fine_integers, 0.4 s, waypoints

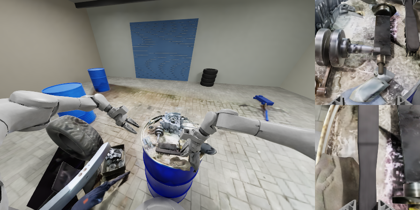R 416 -146 61, 5 34 -94, 99 -16 -1, 19. L 559 188 144, -6 -69 -72, -100 9 0, 55. Base. Camera 52 23 669, 86 0 -51, 0 -100 0
41601,-14557,6139,-22016,-18630,-3858,1911,55863,18751,14405,16838,-18339,6801,5464,0,0,0

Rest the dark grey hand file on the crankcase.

42144,-14179,9901,-22349,-17346,-4391,600,55858,18750,14412,16841,-18340,6790,5644,-7,2,0
